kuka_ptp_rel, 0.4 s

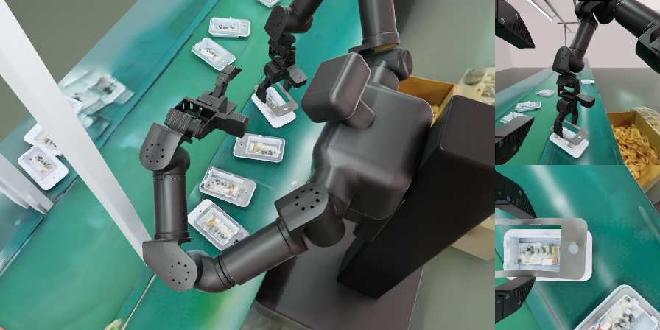R joints 35 -139 6 -121 -2 -10 30, 335 -331 57, 3 -2 -100, 53 85 0, 93. L joints -67 48 -54 -115 2 -29 -44, 347 -68 388, 0 -95 -30, 0 30 -95, 108. Camera -8 586 1219, 23 -45 -86, -90 -44 -1

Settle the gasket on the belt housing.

R: PTP_REL {A1 4.30, A2 -0.13, A3 -3.02, A4 2.51, A5 -1.28, A6 -0.63, A7 0.27}
R: GRIP(87.8)
